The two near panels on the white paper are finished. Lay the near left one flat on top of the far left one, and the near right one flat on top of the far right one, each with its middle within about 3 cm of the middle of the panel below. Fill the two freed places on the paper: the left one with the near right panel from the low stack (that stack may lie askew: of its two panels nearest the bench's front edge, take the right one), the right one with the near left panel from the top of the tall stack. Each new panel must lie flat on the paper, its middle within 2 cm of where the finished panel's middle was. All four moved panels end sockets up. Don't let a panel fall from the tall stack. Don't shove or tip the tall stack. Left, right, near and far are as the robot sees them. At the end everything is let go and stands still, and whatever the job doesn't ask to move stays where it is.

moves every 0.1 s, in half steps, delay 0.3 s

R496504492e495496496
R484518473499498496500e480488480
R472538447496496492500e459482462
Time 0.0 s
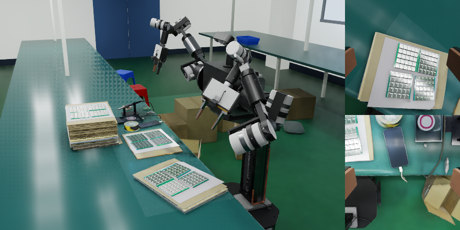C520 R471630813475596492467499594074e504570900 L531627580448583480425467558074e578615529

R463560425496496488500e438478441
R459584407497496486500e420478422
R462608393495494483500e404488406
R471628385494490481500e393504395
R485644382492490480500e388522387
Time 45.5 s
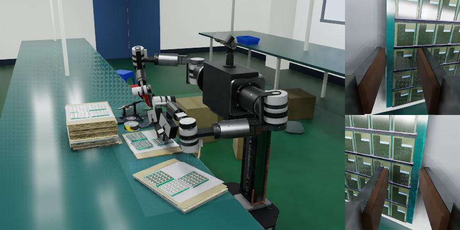C520 R480714740521592466458540582024e442621844 L487714722484594529456467583025e517646617

R491480497e502482501 L501482498
R491462495e504470501 L500466500
R489474494 L500478500e495474496
R490490492 L500494500e498484495
R492496493
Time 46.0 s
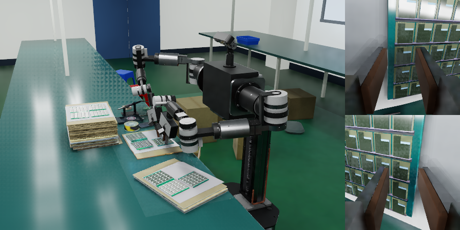C520 R480711741521591465459541581022e443619845 L488710721484594530456466583023e517645616

R492496493
R492496493
R492496493
R497498497
hold
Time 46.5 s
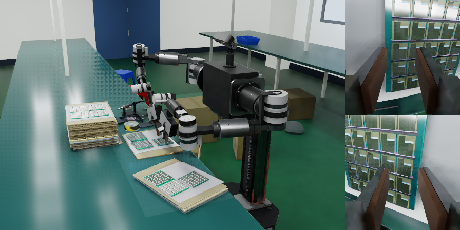C520 R479710741520591465458541581022e443618846 L488709721484594530456466583023e516642616

hold
hold
R471470504501504503500 L468472495503502510500
R443442511503504503500 L436442489505500517500
R425436513502504505500 L425434490503500520500
R418440515502506505500 L426436492501500520500
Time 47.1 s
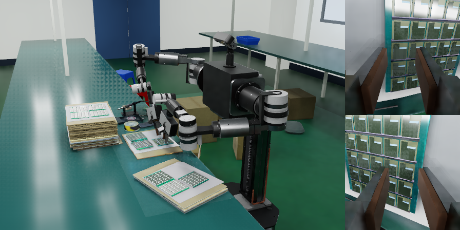C520 R476707741519592465458540582022e443616847 L485707721482593531458464583023e516640616

R418440515503504503500 L430438494501500520500
R418440515503504503500 L431440496503500522500
R418442515502506505500 L431440496503502522500e500454494
R420442516502506505500 L433440497503502520500e500454494
R420440516503504503500 L434440495501502520500
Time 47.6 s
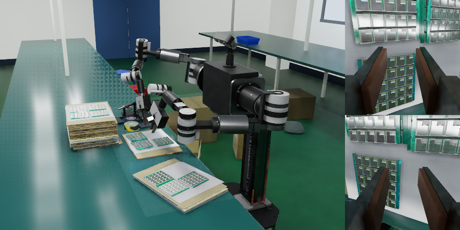C520 R455691745515593468460536584022e446609853 L466690719464587533465455582023e516631614

R418440515503504503500 L434440495501502522500
R418442515503504503500 L434440495503502522500
R420442516503504503500 L436440496503502520500
R420440516502504505500 L435440498501504520500
R418440515502504505500 L435440498501504522500
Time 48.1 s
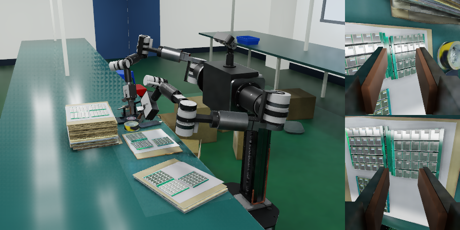C520 R436677750511595470462532587022e447604854 L449675718450579536475447581023e516623613

R418440515503506503500 L435442498501504522500e502472505
R421442514503506503500 L435442498501504520500e502472507
R421442514503504503500 L434442495500504519500
R420442516503504503500 L436442496500504519500
R447474506 L456476499500502511500
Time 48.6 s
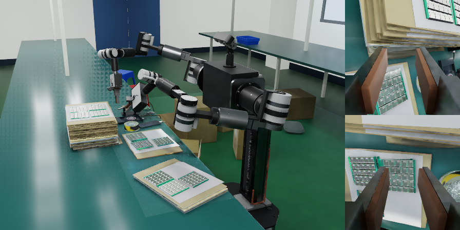C520 R414662754506596473465528589022e448598849 L431659718437567539489442581023e516617613

R473508499 L477510500
R481520500 L481522500
R482520498 L481522500
R482522498 L481522500
R481522500 L481522500e499504508
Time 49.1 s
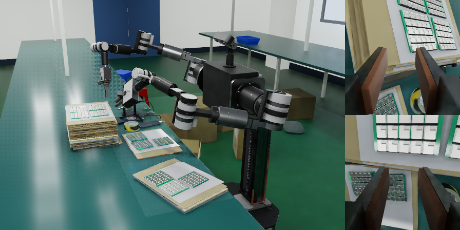C520 R399655757504597474466526591022e447597841 L419653717431560541497442581023e516617616

R481520500 L481520500e499502508
R481520500 L482518498
R490512498 L492512499
R492510499 L492512499
R487512500 L487514500
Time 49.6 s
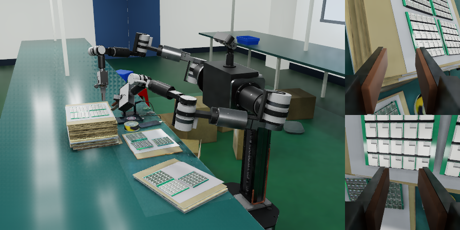C520 R394660756504597474466526591022e446599839 L414657717431560541497442581023e516619619

R487514500 L487516500
R489512500 L489514500
R490512498 L489512500e501498504
R490510498 L491510501e501496504
R492510499 L492508499
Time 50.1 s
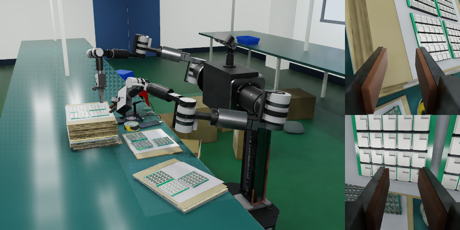C520 R391663756504597474466526591022e445601837 L411661717431560541497442581023e515622620

R492508499 L492510499
R492508499 L494510500
R494508500 L494508500
R496506501 L494506500
R496504501 L496506501
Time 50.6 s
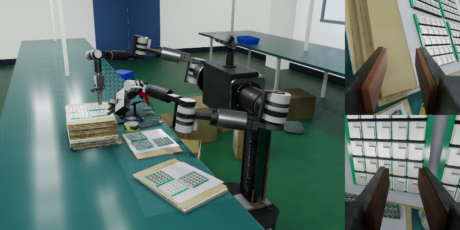C520 R389666756504597474466526591022e444603835 L409663717431560541497442581023e515623622

R494504498 L496506501
R494506498 L496506499e500492500
R496504499 L498504499e500490500
R497504501 L496502499
R497504501 L496504501
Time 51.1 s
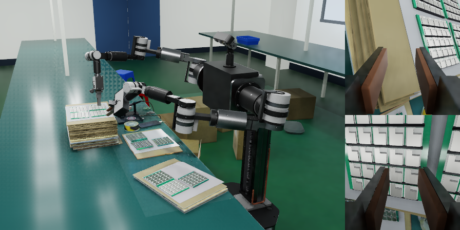C520 R387667756504597474466526591022e444604834 L407665717431560541497441581023e515624623

R496504501 L497504501
R496504499 L498504499
R498504499 L496504499
R498504499 L496504501
R496502501 L497504501
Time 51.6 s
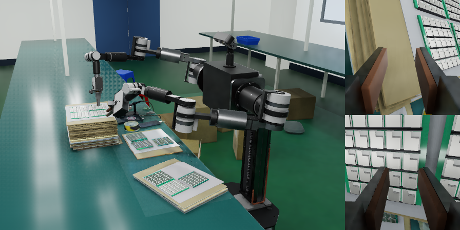C520 R386669756504597474466526591022e444604833 L406666716431560541497442581023e515623624

R496502501 L497504501e500492500
R496504499 L498504499e500490500
R498504499 L497504497
hold
hold
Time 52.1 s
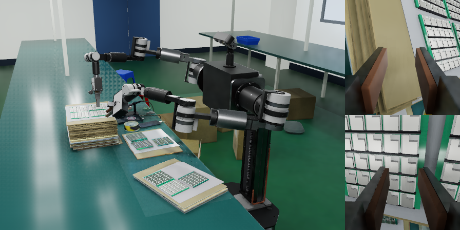C520 R385669756504597474466526591022e443605833 L406667717431560541497441581023e515623625

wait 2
R498502499 L499502502
R497504501 L497504501
R497504501 L498504499
R497504501 L498504499
R497504501 L498504499
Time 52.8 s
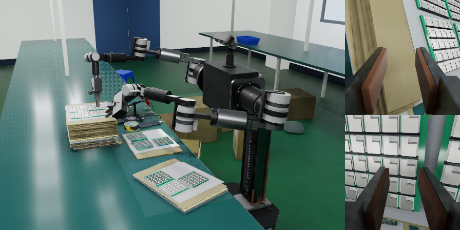C520 R385670756504597474466526591022e443605832 L405667716431560541497442581023e515623625

R497504501 L498504499
R497504501 L498504499
R497504501 L498504499
R497504501 L500504500
R497506501 L500504500
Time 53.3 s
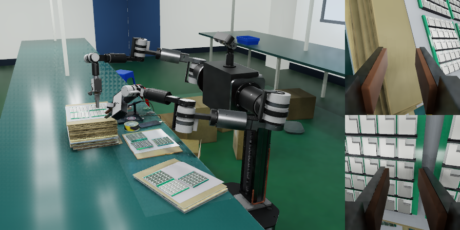C520 R385671756504597474466526591022e443606832 L405668716431560541497442581023e515624625

R497506501 L498504499
R497504501 L498504499e499490502
R497504501 L497504501e499490502
R497504501 L496504499
hold
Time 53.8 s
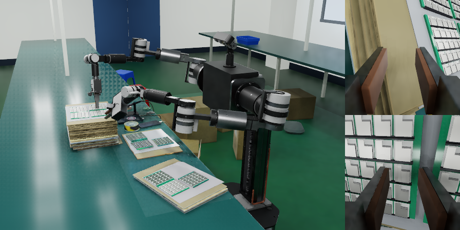C520 R384672757504597474466526591022e443606832 L405669716431560541497441581023e515625625

R500504500 L500504500
R500506500 L500504500
R500506500 L500504500
R500504500 L500504500
R499504502 L500506500
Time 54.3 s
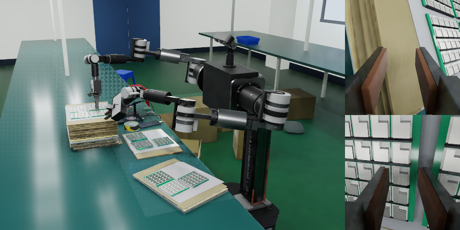C520 R384673757504597474466526590022e443607832 L404670716431560541497442581023e515624626

R499504502
R500504500 L498502499
R500504500 L498502499
L500504500e500490500
R498502499 Le501488498
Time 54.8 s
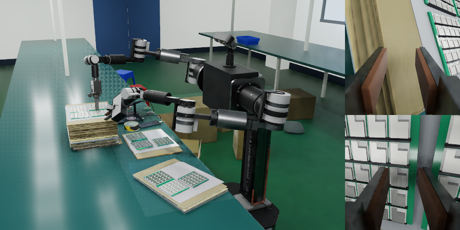C520 R384674757504597474466526590022e443607832 L404671716431560541497442581023e515624626

R498502499
R500504500
L500500500
L500502500
hold
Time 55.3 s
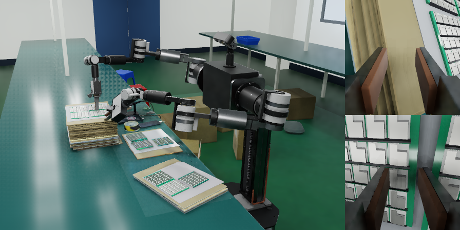C520 R384674757504597474466526591022e443608832 L404672716431560541497442581023e515623626

hold
R500502500
L500502500
R500502500
L500502500
R500502500
R500504500 L500502500
L500504500
hold
Le500490500
R500502500 Le500488500
L500500500
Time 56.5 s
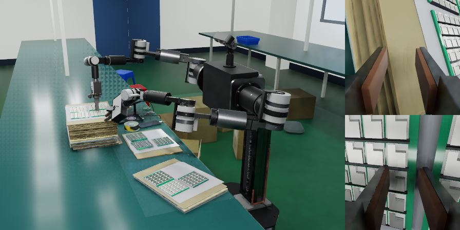C520 R384675757504597474466526591022e443608832 L404673716431560541497442581023e515624626

L500502500
R500502500
L500502500
hold
hold
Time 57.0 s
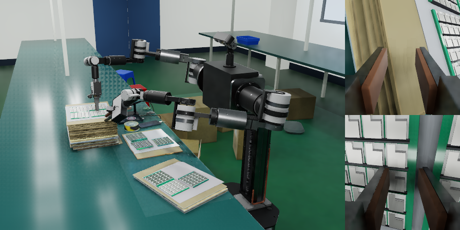C520 R384676757504597474466526591022e443608832 L404673716431560541497442581023e515623626

hold
hold
hold
hold
R500498500
R500496500
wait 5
R500498500
R501498498
R501498496
R502500494
R502500494
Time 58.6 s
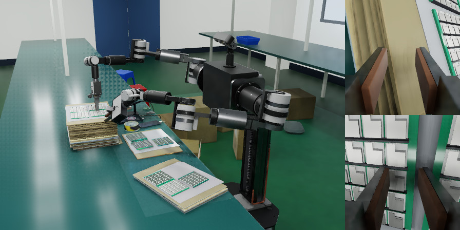C520 R384675757504597474466526591022e443608832 L404673716431560541497442581023e515622626

R502500494
R502500494
hold
R501500496
R501500496
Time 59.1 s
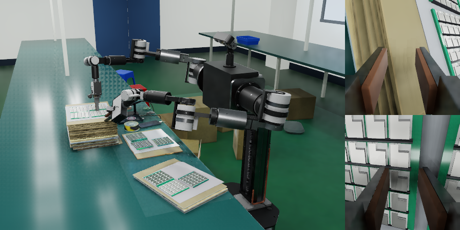C520 R384675756504597474466526591022e443608832 L404673716431560541497442581023e515622626

R501500496
R502500494500498500500
R502500494
R501500496
R503500497
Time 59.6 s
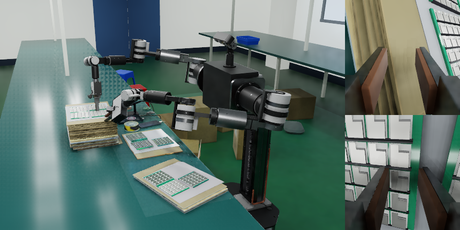C520 R384675754504597474466526590022e443608831 L404673716431560541497442581023e515622626

R504500495500498500500
R502500494
R502500494
R501500496
R501500496
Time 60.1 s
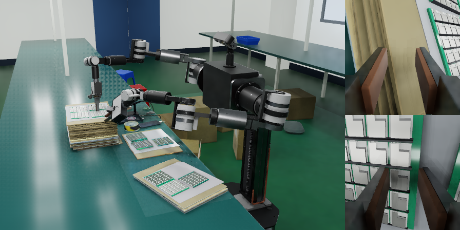C520 R385675753504597474465526590022e443608830 L404673716431560541497442581023e515622626

R501500496500498500500
R501502496
R502502494
R502500494
R501500496500498500500
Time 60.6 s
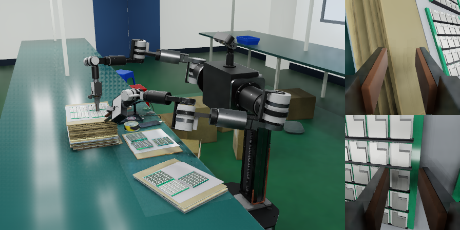C520 R385675752505597474464526590022e443608829 L404673716431560541497442581023e515622626

R501500496
R504500495
R504500495
R501500496
R501500496500498500500
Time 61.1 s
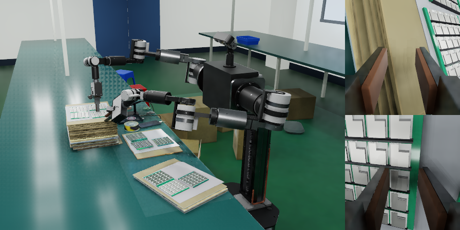C520 R386675751505597474463526589022e443608828 L404673716431560541497442581023e515622626

R502500494
R502500494
R501500496
R501500496500498500500
R502500494
